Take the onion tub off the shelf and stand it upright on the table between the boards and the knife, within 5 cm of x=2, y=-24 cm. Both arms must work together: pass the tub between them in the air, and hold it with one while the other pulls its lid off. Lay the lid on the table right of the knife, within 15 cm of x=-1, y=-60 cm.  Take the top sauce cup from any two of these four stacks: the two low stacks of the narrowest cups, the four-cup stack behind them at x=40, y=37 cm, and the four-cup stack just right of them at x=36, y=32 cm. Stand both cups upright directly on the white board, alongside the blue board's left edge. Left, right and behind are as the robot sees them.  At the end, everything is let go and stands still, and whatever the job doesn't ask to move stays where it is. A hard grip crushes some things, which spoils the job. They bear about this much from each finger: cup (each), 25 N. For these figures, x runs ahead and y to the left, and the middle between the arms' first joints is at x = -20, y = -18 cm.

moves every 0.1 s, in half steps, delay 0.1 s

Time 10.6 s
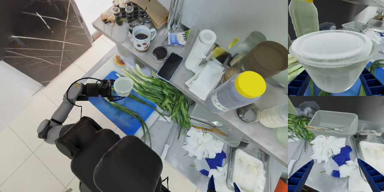C572 R596693209524560577595501469102e523655122 L473718326598520501504485401090e380696266

L676526301504564482490e610590500
L654498312508560481490e607572500
L624482332511554482490e599554499
L593474358514544485490e584538499
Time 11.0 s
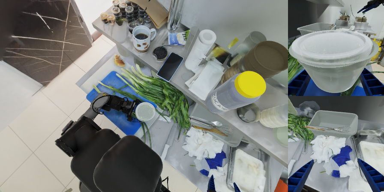C572 R596693209524560577595501469102e523655122 L506724288591510460461491408090e400713265

L564476392512532489490e562524499
L535484434507520492490e537514500
L514492472502510496490e518506501
L503498490
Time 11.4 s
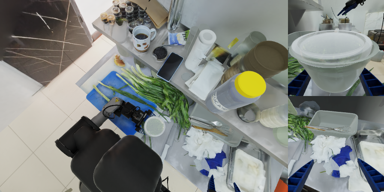C572 R596693209524560577595501469102e523655122 L517720271583507444444500417090e412718265

L501500494
L501500494
L501500494
L501500494
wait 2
